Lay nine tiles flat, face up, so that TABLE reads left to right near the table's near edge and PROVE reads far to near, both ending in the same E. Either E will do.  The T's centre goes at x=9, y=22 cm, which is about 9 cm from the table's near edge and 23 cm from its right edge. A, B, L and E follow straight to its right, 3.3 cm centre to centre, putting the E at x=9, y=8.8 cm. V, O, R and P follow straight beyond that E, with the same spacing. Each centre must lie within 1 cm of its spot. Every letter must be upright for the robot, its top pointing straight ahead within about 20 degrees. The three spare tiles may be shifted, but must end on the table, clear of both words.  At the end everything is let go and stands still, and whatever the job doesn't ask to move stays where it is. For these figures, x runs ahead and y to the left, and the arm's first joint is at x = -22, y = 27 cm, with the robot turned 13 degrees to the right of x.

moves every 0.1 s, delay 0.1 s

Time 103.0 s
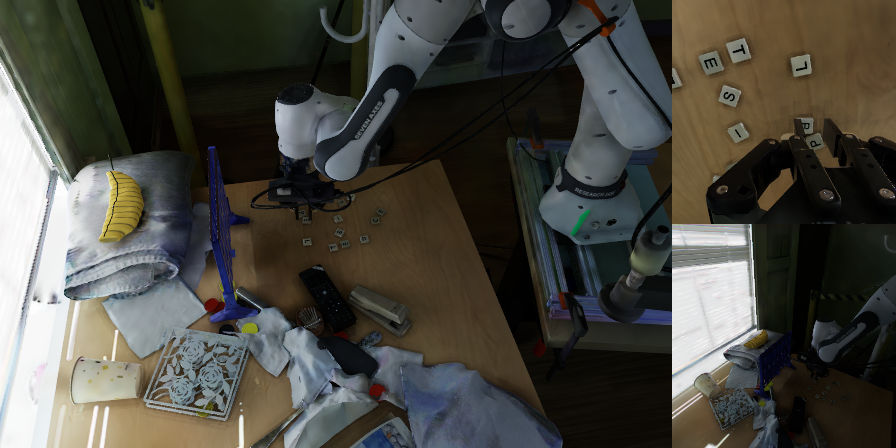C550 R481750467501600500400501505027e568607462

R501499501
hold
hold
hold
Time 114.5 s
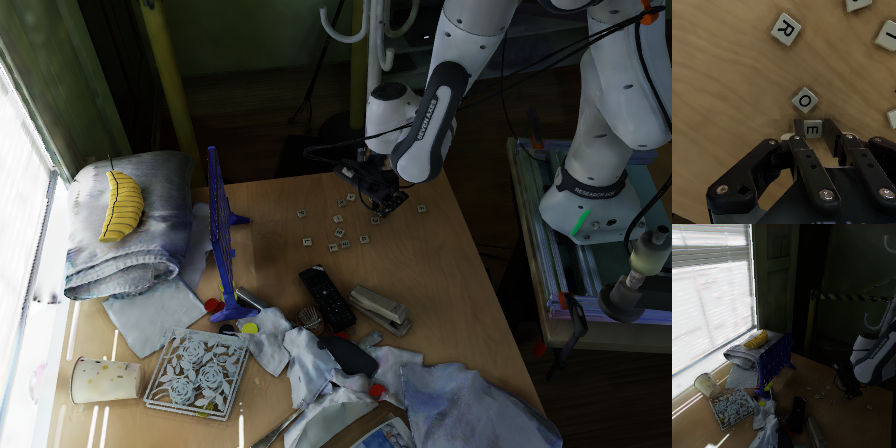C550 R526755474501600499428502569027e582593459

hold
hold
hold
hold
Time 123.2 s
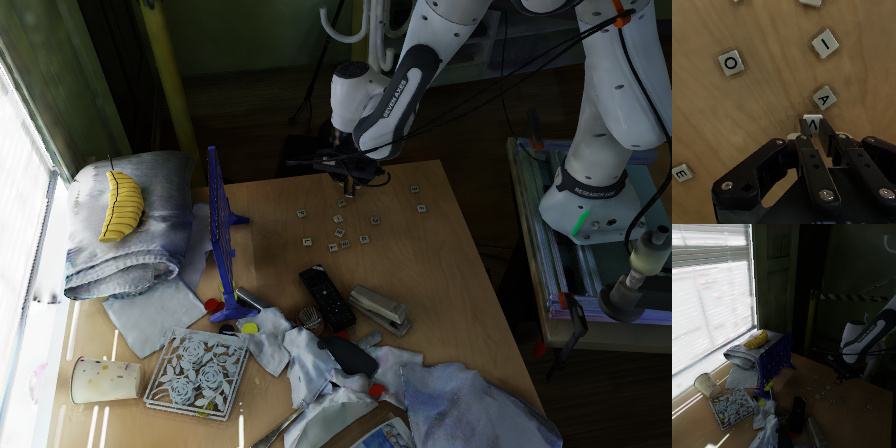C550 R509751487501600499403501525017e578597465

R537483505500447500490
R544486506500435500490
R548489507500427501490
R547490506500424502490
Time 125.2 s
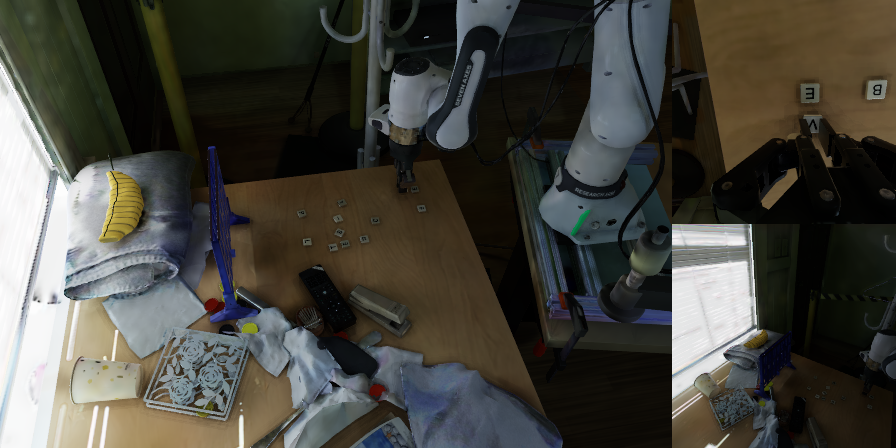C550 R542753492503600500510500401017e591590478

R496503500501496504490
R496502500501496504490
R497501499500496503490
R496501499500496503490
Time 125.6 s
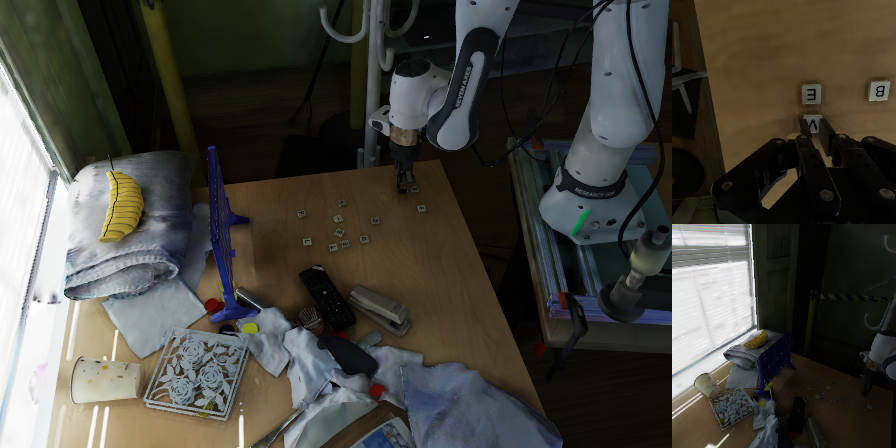C550 R542754492503600501511500401017e590590478

R496501499500496503490
R497501499500497503490
hold
hold
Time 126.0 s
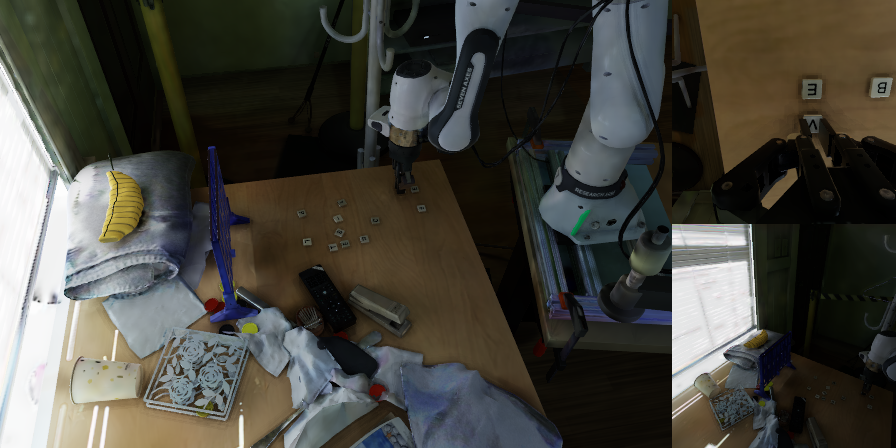C550 R540754492501600501513501401017e590590478

R503500501
R503499501
R502499500
R501498499
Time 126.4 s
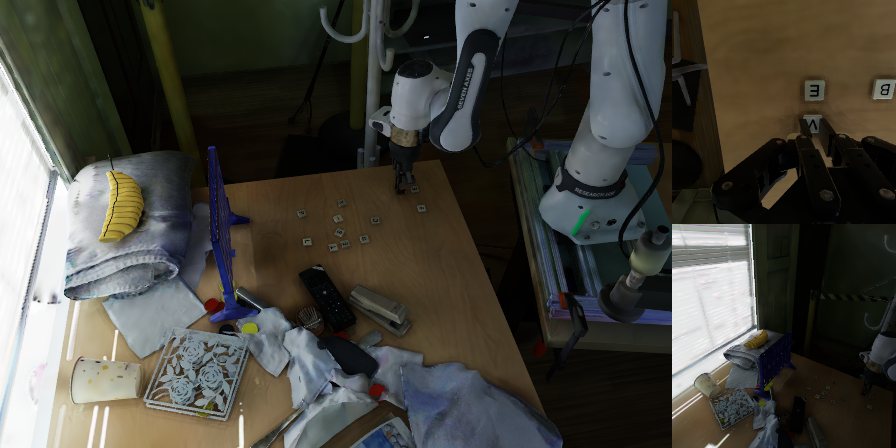C550 R541755492500600501514501401017e590591479

R500498498
R500498499
R500498499
R500497499500500500515
R500497499500500500515
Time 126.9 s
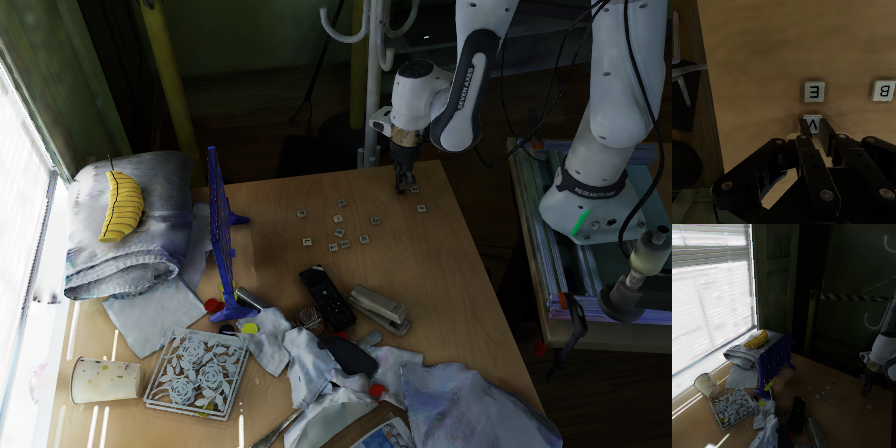C550 R541755492500600501514501401017e590591479

R500489499500500500515
R500481500500500500507
R499477498
R499475496
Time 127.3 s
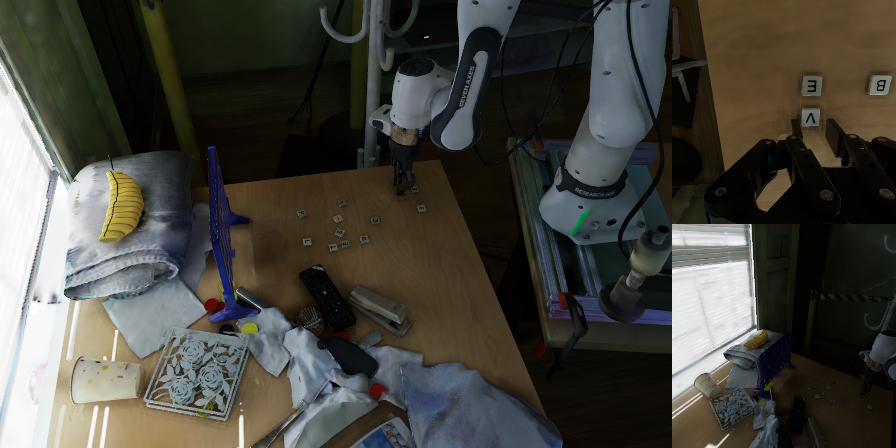C550 R539752492499600501515501401032e591590479

R487481481
R475488466500499497500
R458494448500499497500
R443498434500500497500
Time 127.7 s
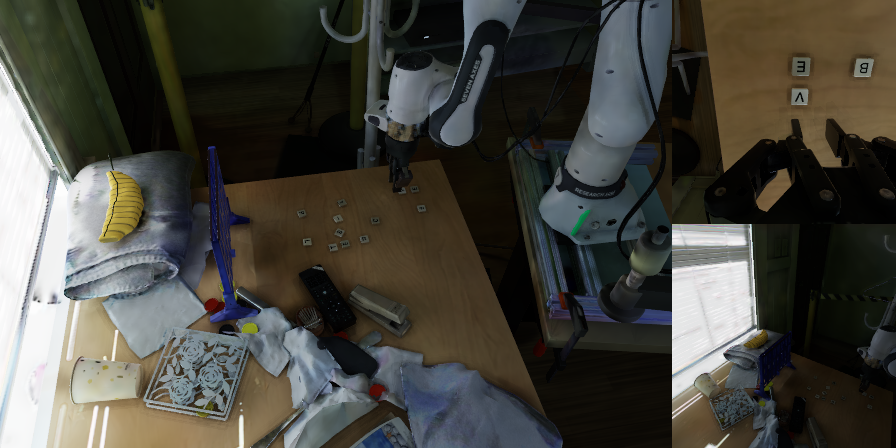C550 R535747487498600501518502402032e595587475

R433502427500500497500
R429507424500500497500
R431514430499501496500
R434519436500501496500
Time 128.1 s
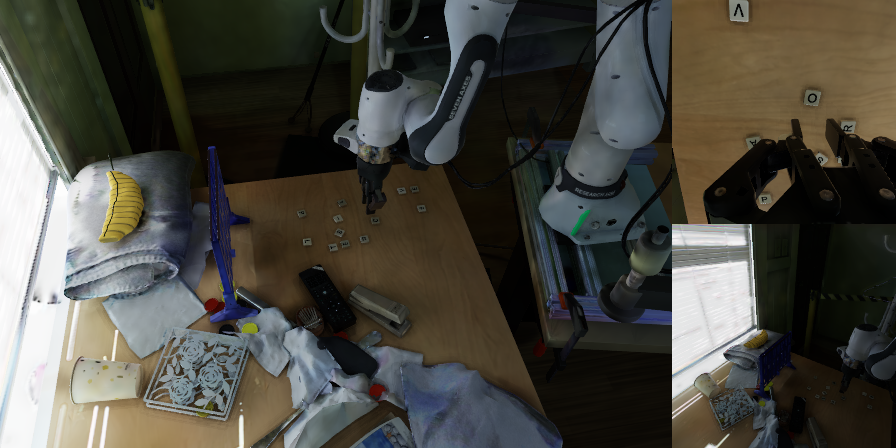C550 R514744463496600501523502403032e587590468

R445523451500502496500
R455525461500502496500
R470526476500503496500
R481524487501503496500
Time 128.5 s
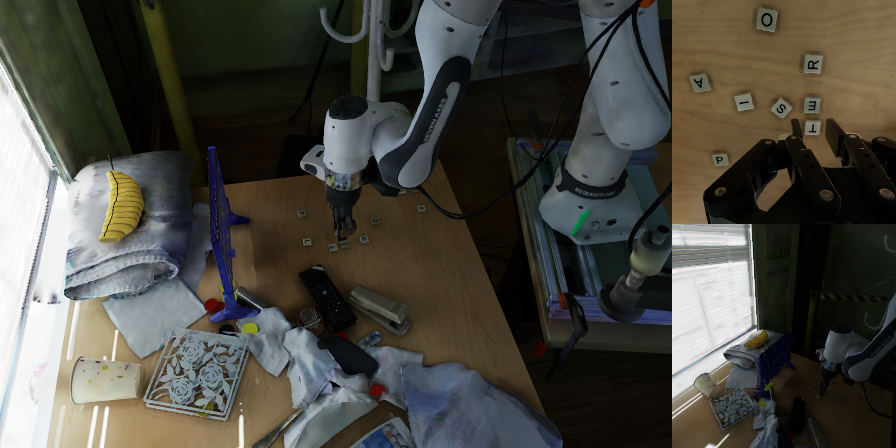C550 R501747451497600500524501403032e579596464

R490521494501503496500
R494518497502503496500
R497515498502503497500
R498513499502503497500
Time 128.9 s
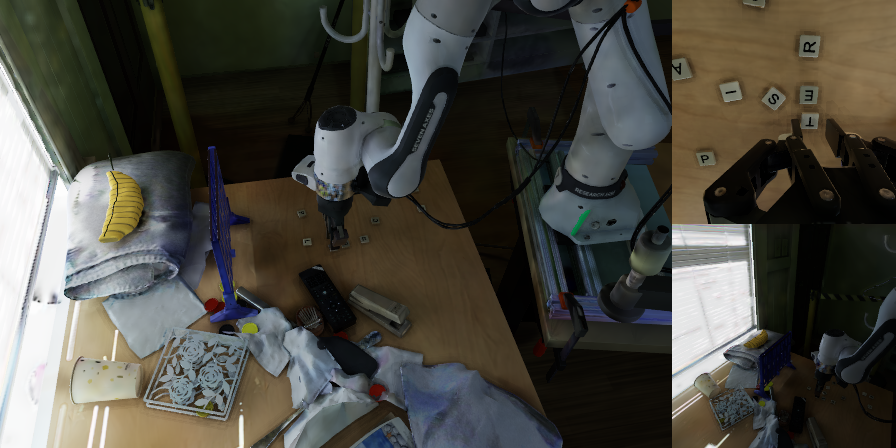C550 R498752449498600499524500403032e575600464

R498512499502503497500
R498511499503503498500
R498510499503503498500
R499510499503503498500
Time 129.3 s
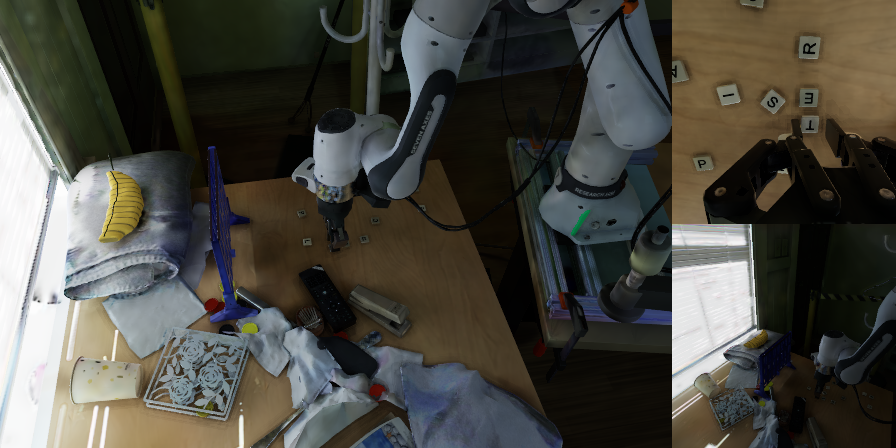C550 R498753449499600499524499403032e574601464

R498509499502503498500
R498509500502502498500
R497508500502502498500
R497508500502502498500
R497508500502502498500
R497508500502502498500
R498507500502502498500
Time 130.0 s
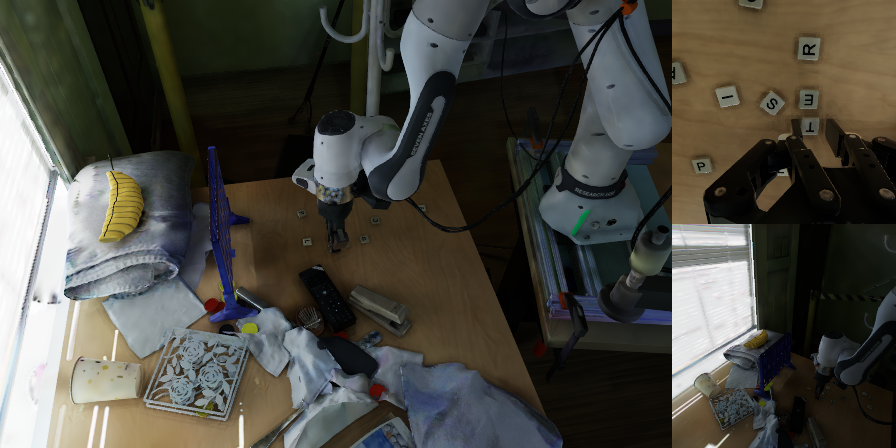C550 R499753449499600500523500403032e573601464

R498505499
R499503499
hold
hold
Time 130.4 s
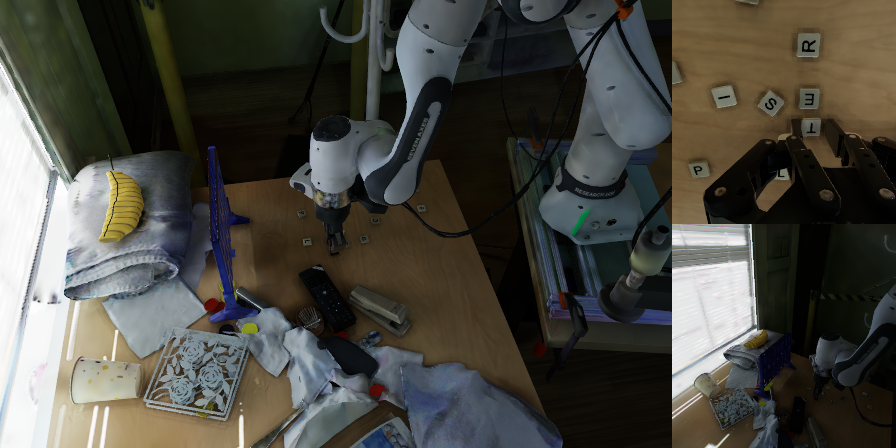C550 R498755448501600501522501402032e572603463

R501498501
R501498501
R501498500
R501498500
R501498500
R501498500
R501498500
R501498500500500500468
R501499500500500501468
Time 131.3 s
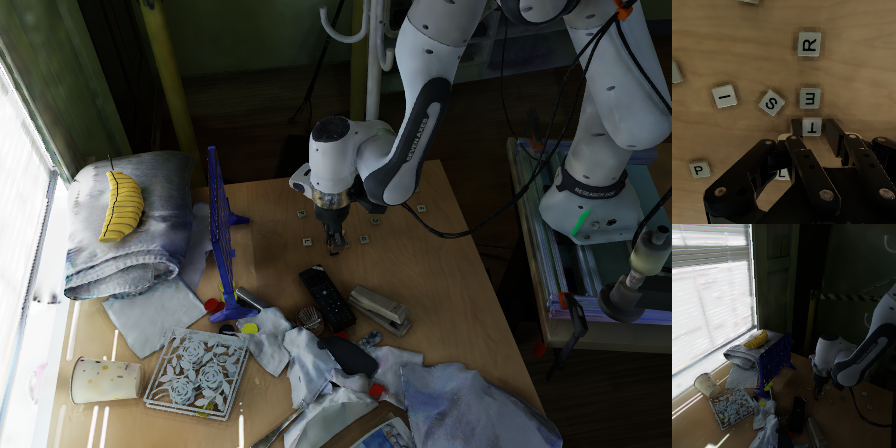C550 R498755448501600501522501402030e572603463

R502498500500500500472
R502498500500500500481
R502490500500500500483
R502482500500500500483
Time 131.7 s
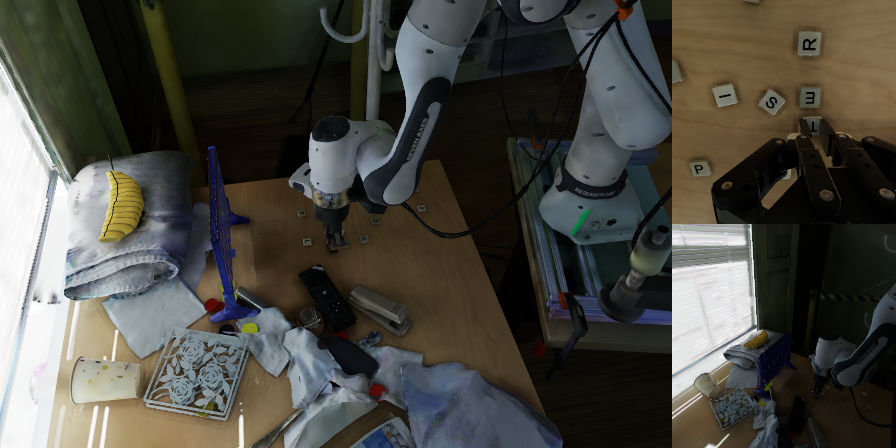C550 R498755449501600501522501402017e572602463

R506476501500500500483
R511473501
R530475504499501500490
R548478507498502500490
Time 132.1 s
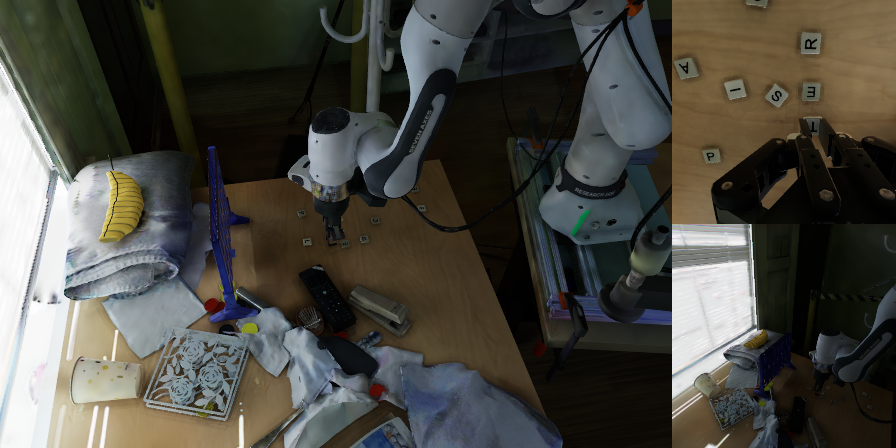C550 R498749450500600503522503402017e576599462

R571483513498503500490
R585485516497504501490
R593488518497505502490
R597490518497505502490
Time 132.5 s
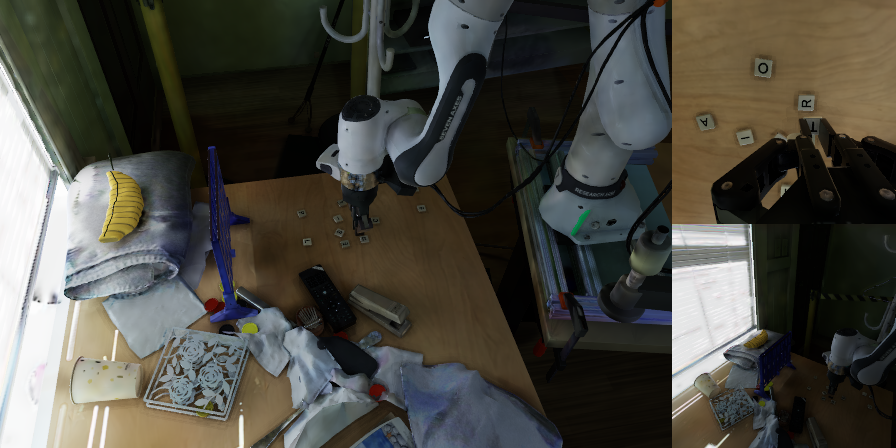C550 R516746454503600503520503402017e585591463

R591495517498504503490
R584499516498503503490
R567505514498502504490
R551511513499502504490
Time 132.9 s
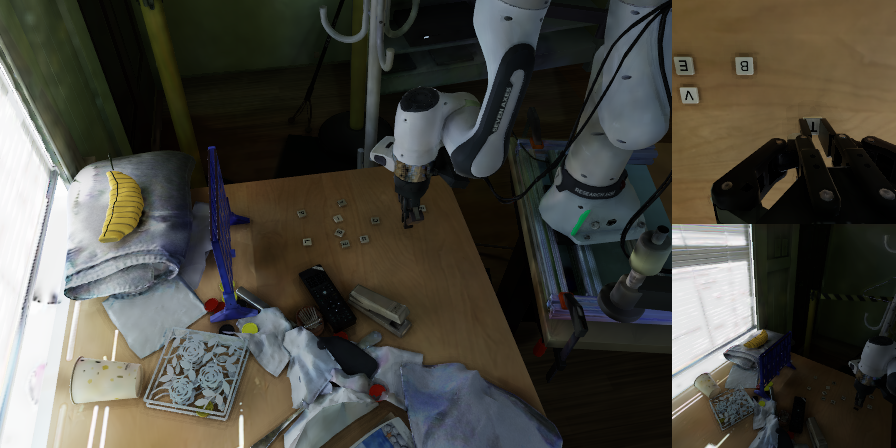C550 R543746458504600502516501401017e597584463

R530514509499501504490
R515516503499501503490
R503515498498501503490
R498515497498501503490
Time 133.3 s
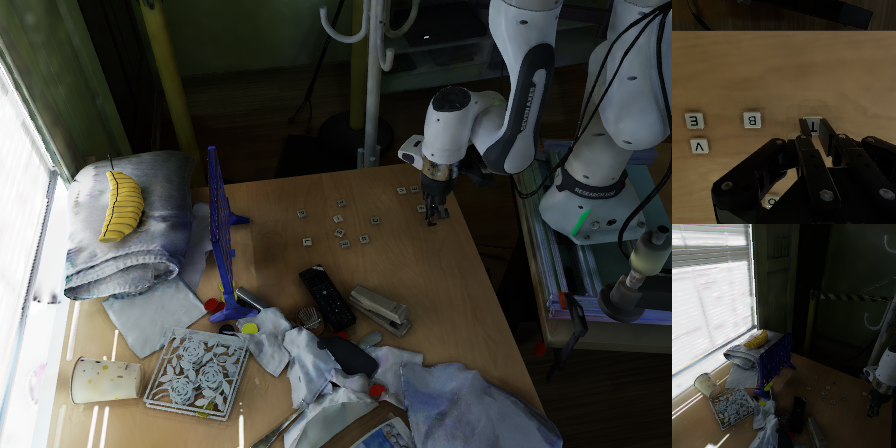C550 R555750461502600502515502401017e598584463

R496514497
R495513498
R495511498
R493510499
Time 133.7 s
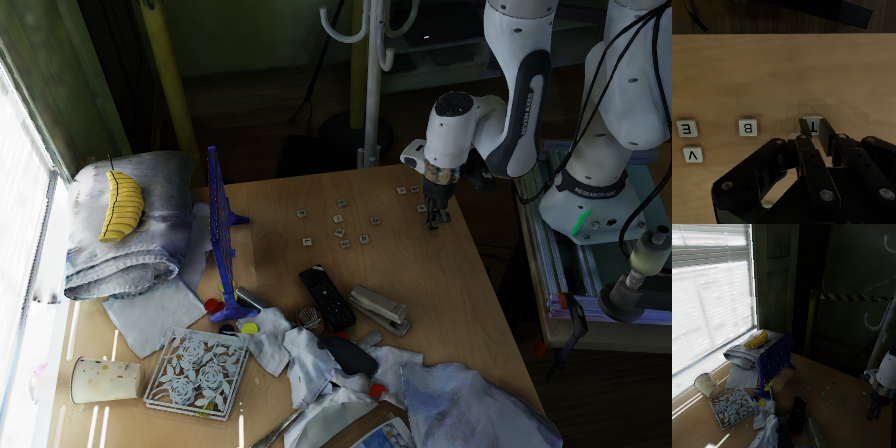C550 R556752461502600502514501401017e595585463

R493508499
R492508500
R492507500
R492506500
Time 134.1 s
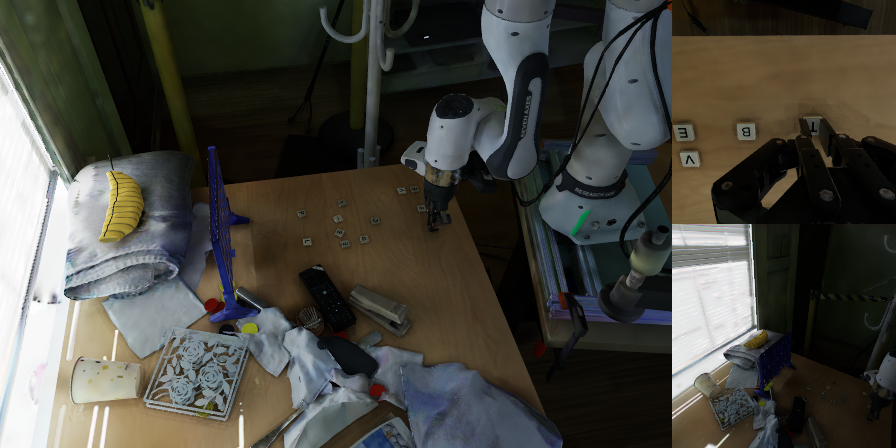C550 R556753461502600502514501401017e593586462

R492505499
R491505499
R493505500
R496504500
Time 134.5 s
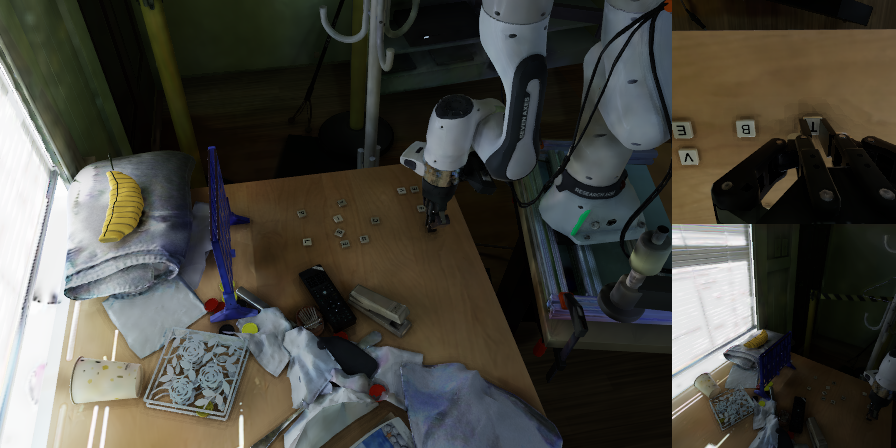C550 R555754461501600501514501401017e592587462

R498503500
hold
hold
hold
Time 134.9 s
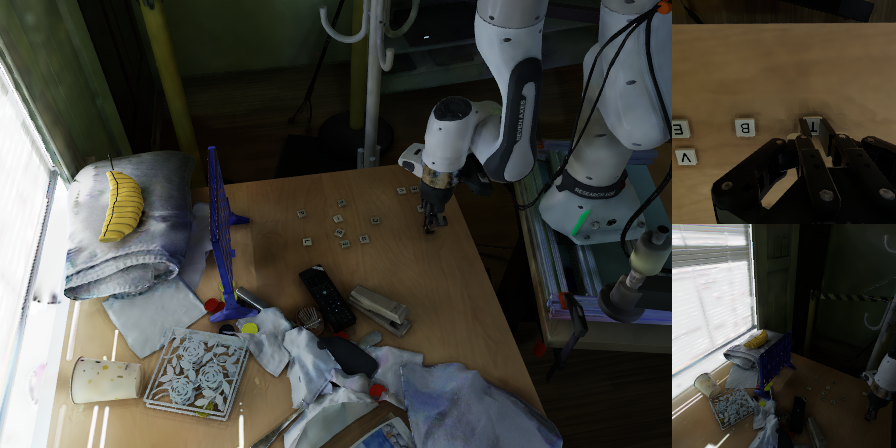C550 R554755461500600501514501401017e590588462

R500498500
R500498500
R500498500
R500498500
R500498500
R500498500
R500498500
R500497500500500500515
R501497500500500500515
R501489500500500500515
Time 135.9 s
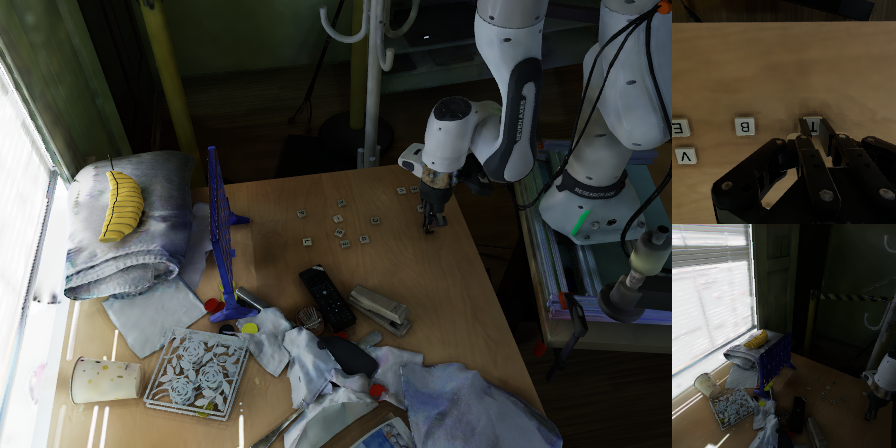C550 R554755461500600501514501401021e590587462

R502482500500500499507
R499478502
R497475504
R478481510501502499500
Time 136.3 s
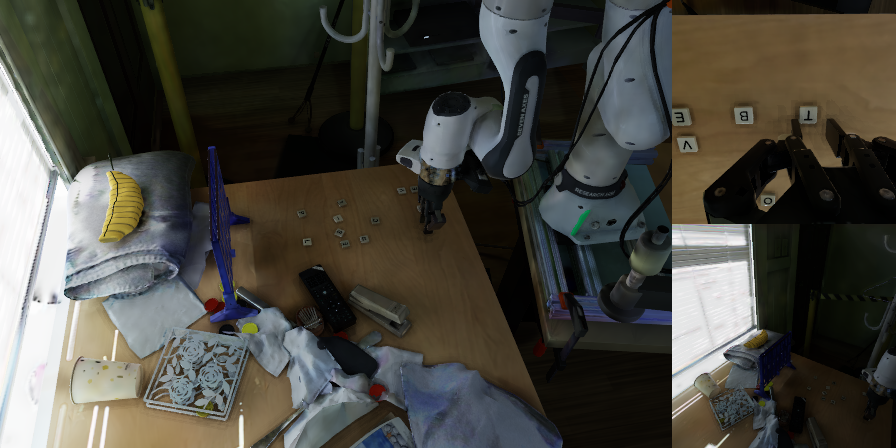C550 R551750460499600500513500401032e595585464

R462489514501503499500
R443499516501503498500
R432508515500503497500
R436516512499502497500
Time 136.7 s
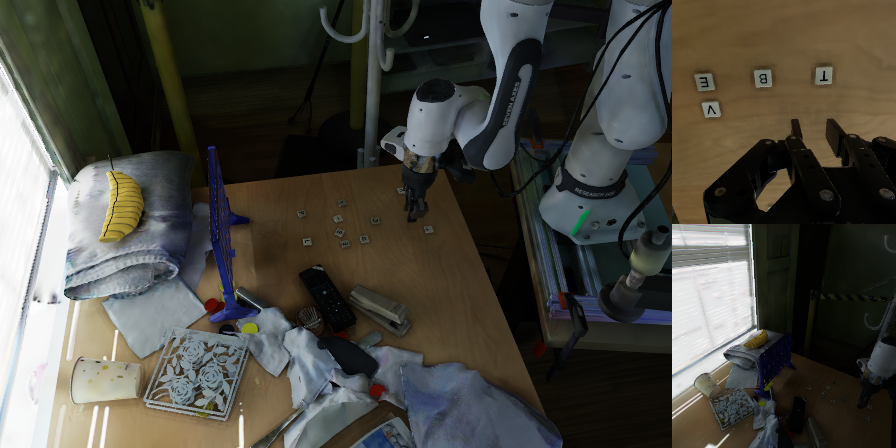C550 R540745464497600503509503400032e597584465

R444523508498502496500
R463527503497501496500
R478527500497500496500
R491524498498499496500
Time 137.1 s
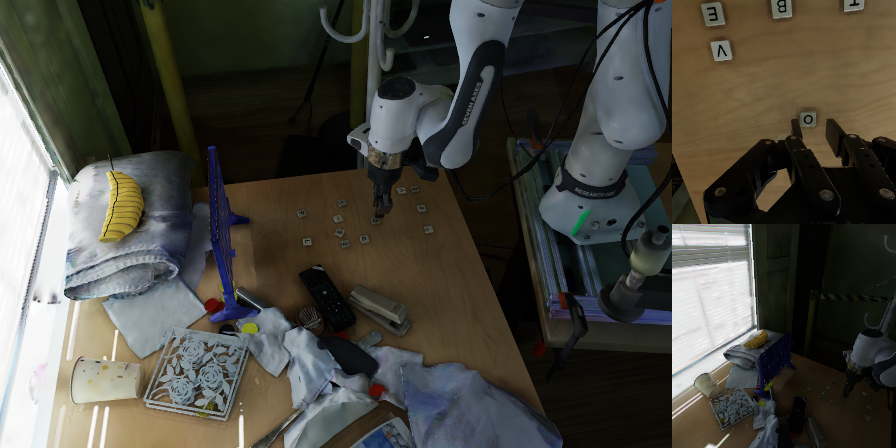C550 R524748468497600503505503400032e589589468

R497520498498499496500
R500516498498499497500
R501514498499499497500
R501513498
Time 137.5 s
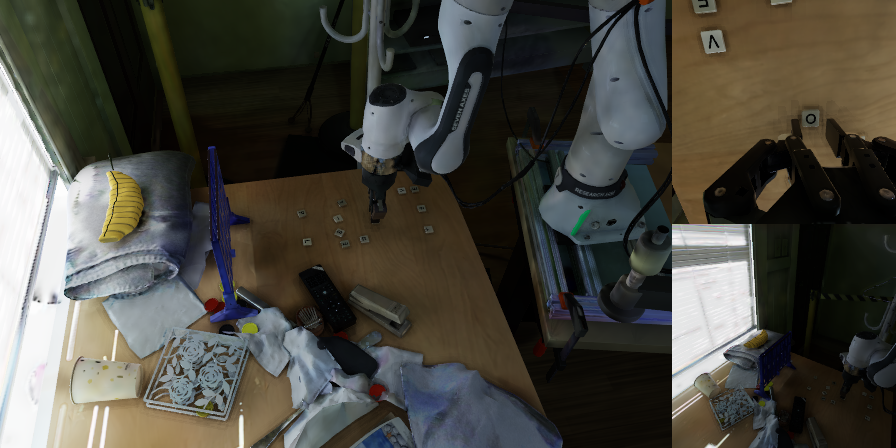C550 R523751468499600502505502400032e585592469

R501512499
R501511499
R502511498
R501510498
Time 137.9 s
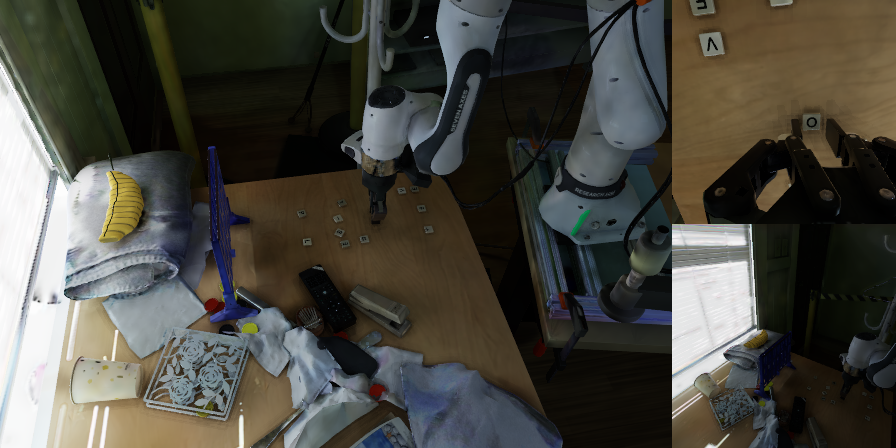C550 R523753468499600502505502400032e584592469

R501509498
R500508498
R500508498
R500508498
R499507498
R499506499
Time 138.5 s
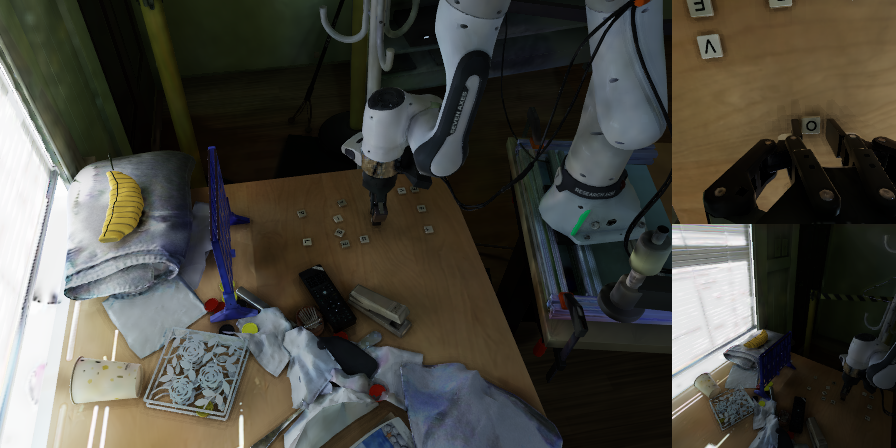C550 R524754468500600502505502400032e583593469

R499503499
hold
hold
hold
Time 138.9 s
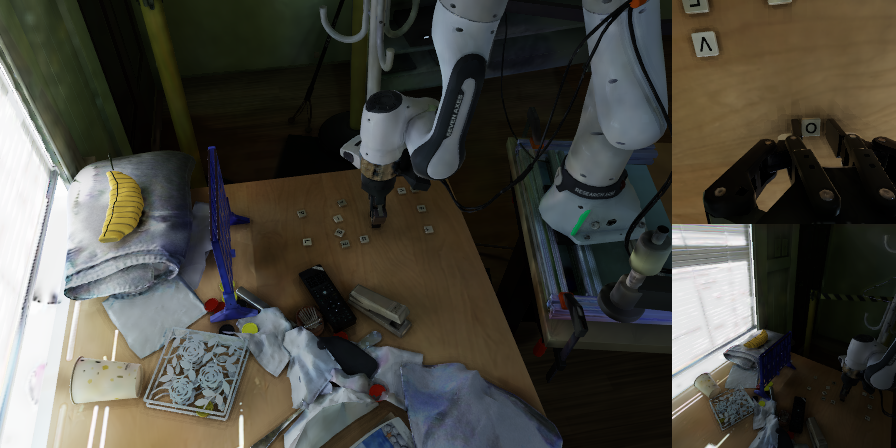C550 R523755468501600501506501400032e582594469

hold
hold
R500499500500500501468
R500498500500500501468
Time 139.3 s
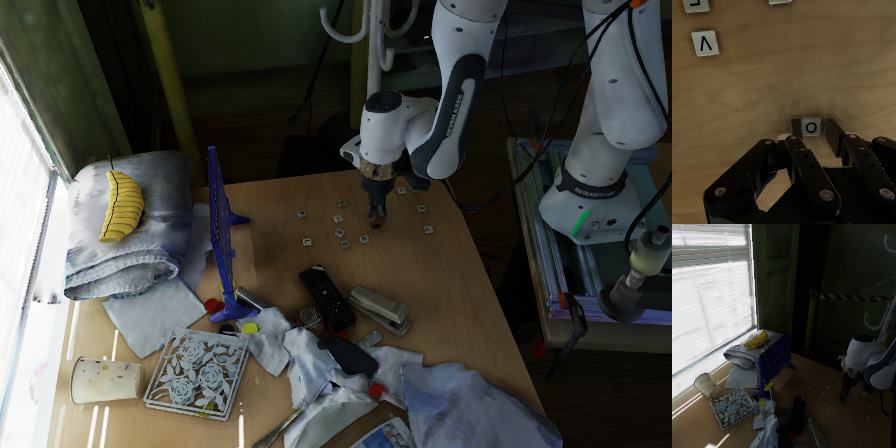C550 R523755468501600501506501400030e582594469

R500498500500500501471
R501497500500500500481
R502490500500500500483
R502482500500500500483
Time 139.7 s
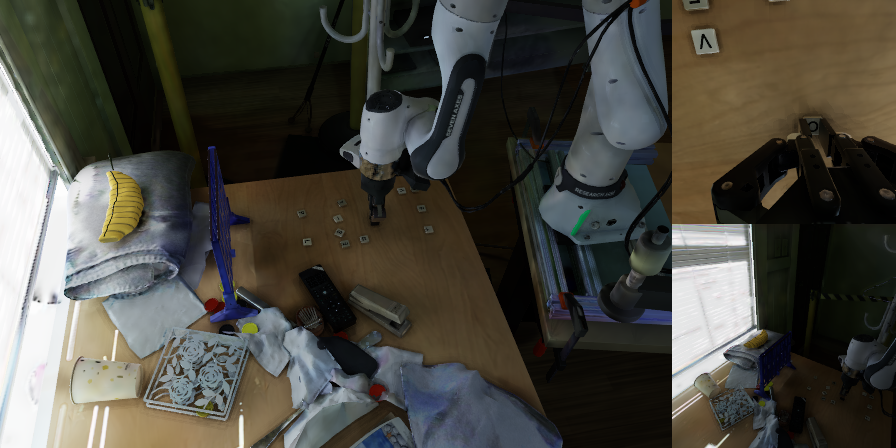C550 R523755468500600501506501400017e582594469

R504476504500499500483
R507473506
R517476521500498498490
R524481534500497498490
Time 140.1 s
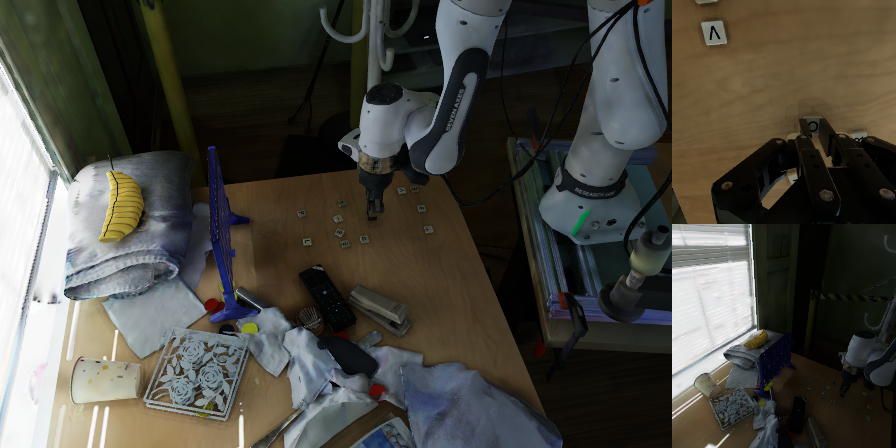C550 R522750470498600501507501400017e586591470

R529490547500496498490
R532496553500495497490
R529502546500495498490
R524506538499496499490
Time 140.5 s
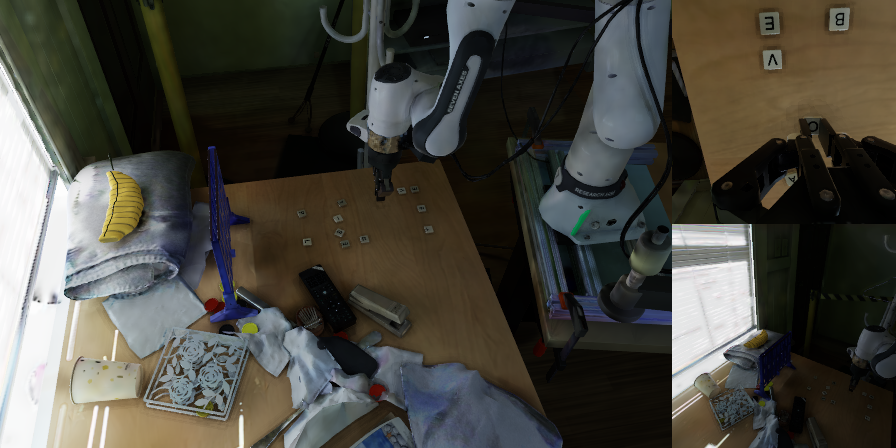C550 R529749485500600502511502401017e590589474

R516508523499497500490
R510509512
R506511504
R504511500
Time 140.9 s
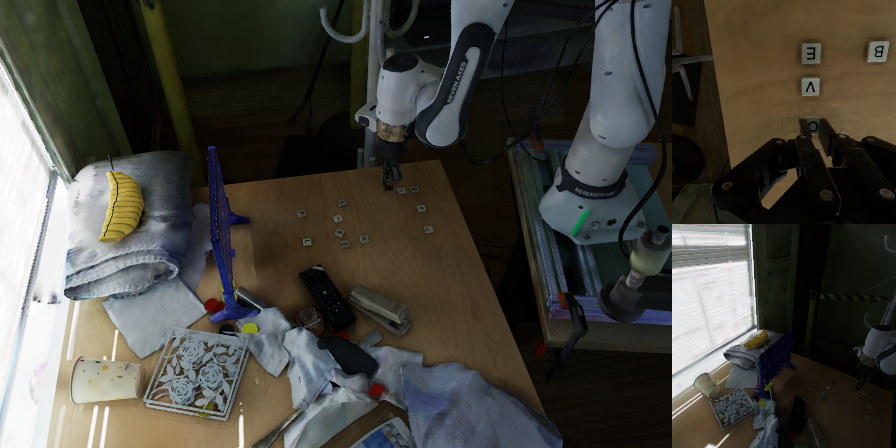C550 R533750491500600501513501401017e591589477

R503510500
R502509500
R501508500
R501508500
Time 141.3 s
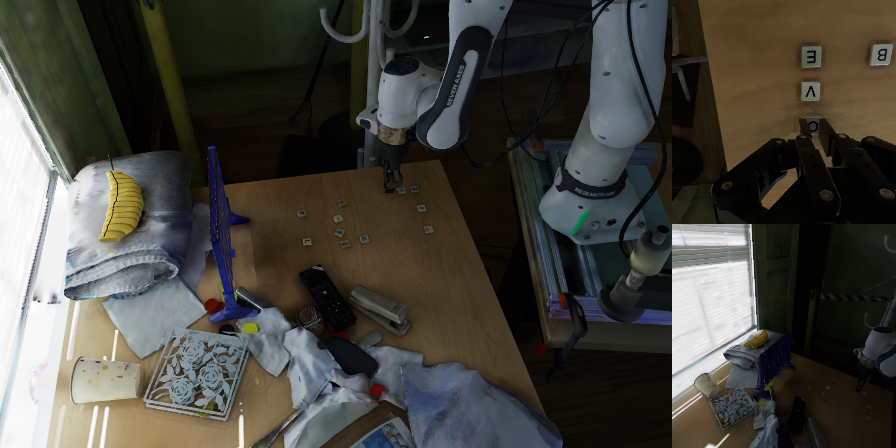C550 R533752491500600500512500401017e589591478

R500507501
R500506501
R499505501
R499504501
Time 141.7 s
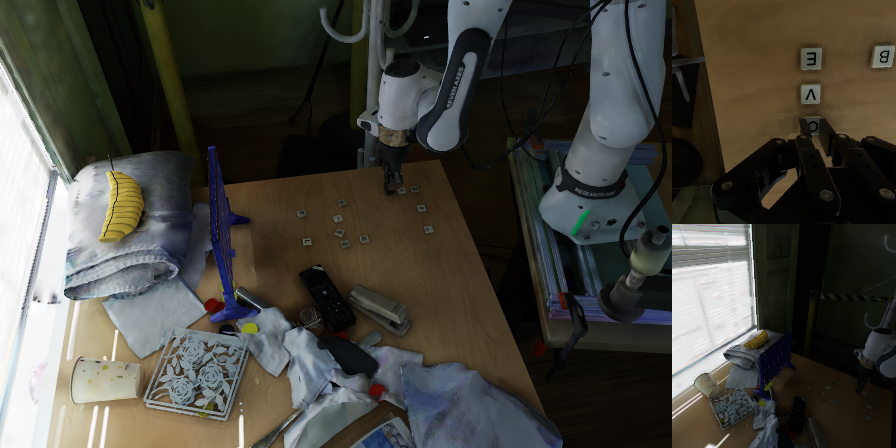C550 R534753491500600500512500401017e589591479

R499504501
R499503501
R499503501
R499502500
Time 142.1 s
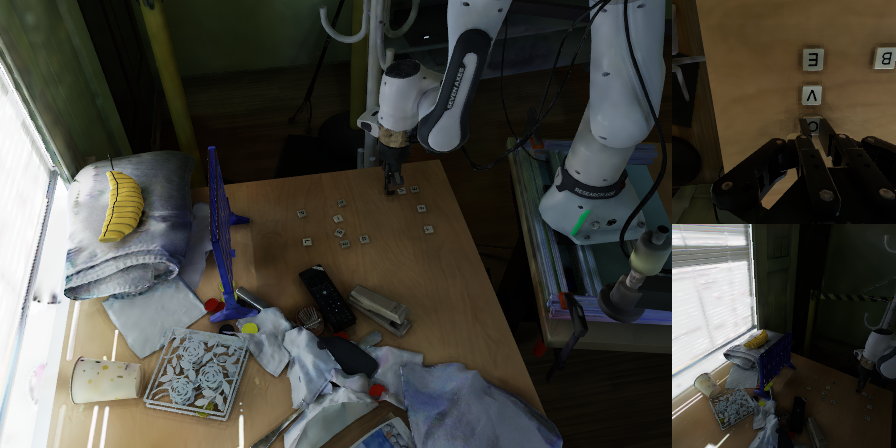C550 R534754491500600501514501401017e588592479

R498501500
hold
hold
hold
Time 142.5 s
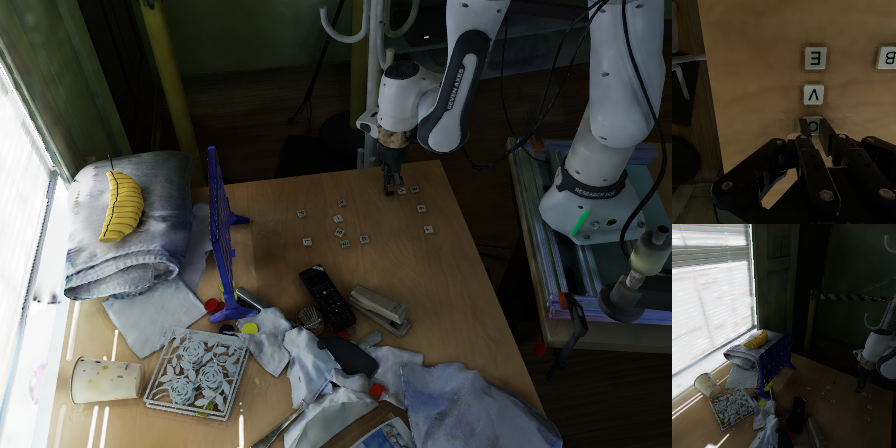C550 R533754491500600501515501401017e588592479

hold
hold
hold
R501499500500500499514
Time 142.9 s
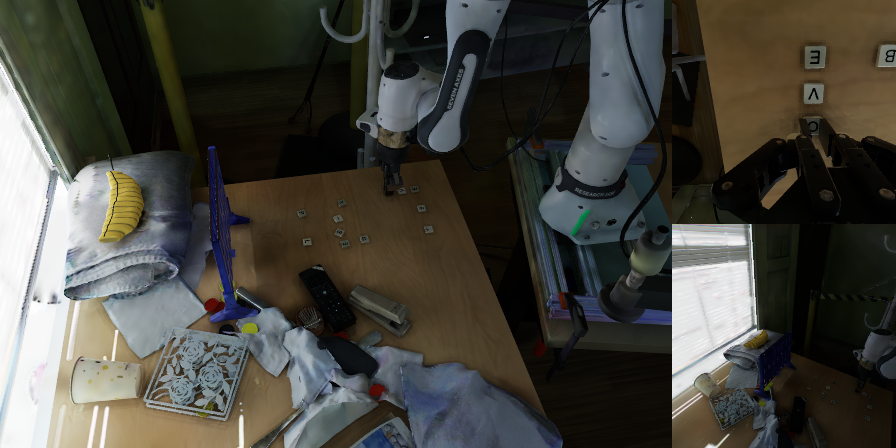C550 R533754491500600501514501401017e588592479

R501498500500499499514
R501491500500499499514
R501483500500499499507
R498477498500502499500
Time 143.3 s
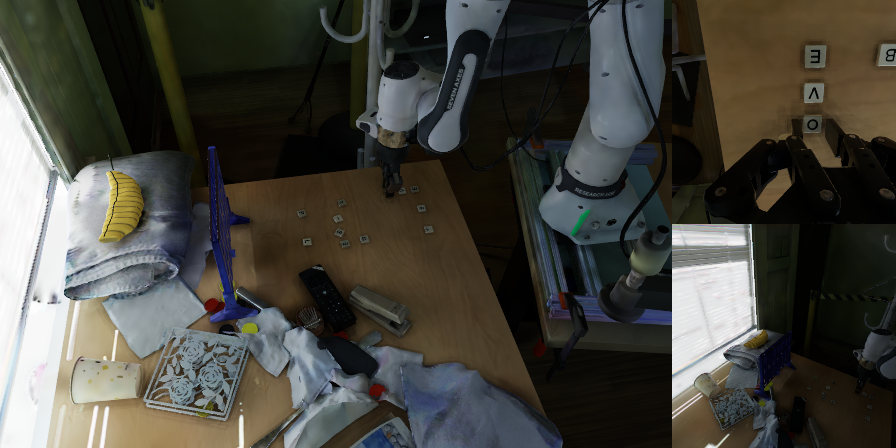C550 R533754491500600501514501401031e588592479

R496473497500505499500
R481477492500518499500
R466484485500530498500
R445490477499545498500
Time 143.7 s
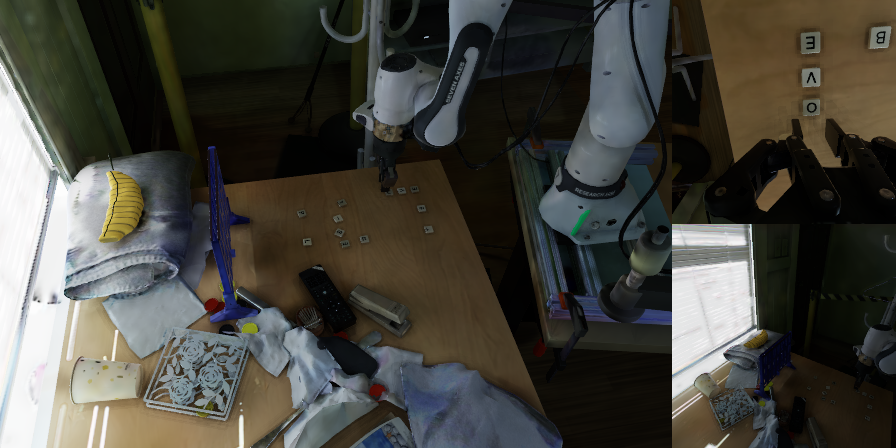C550 R528748491499600502500502400031e589590476

R429495470499555498500
R419501468498561498500
R414507468498564498500
R417513472498561497500
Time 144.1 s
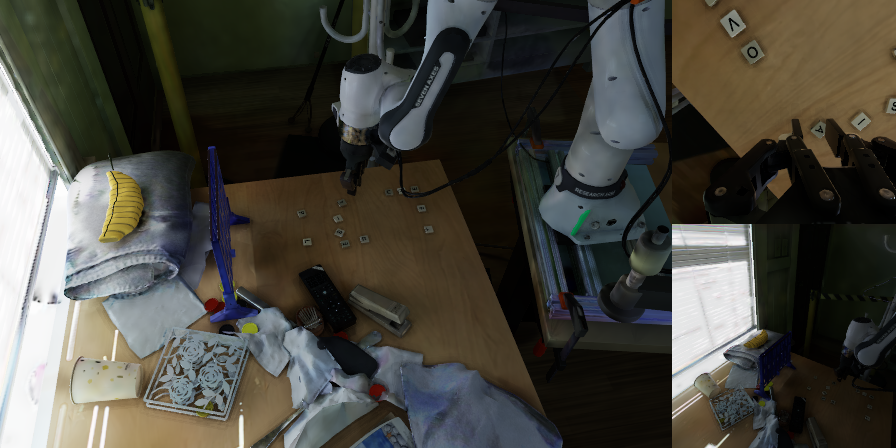C550 R508745483498600502451501413031e584593471

R421517476498558497500
R435520481498547497500
R447520485498538497500
R466519489498525497500
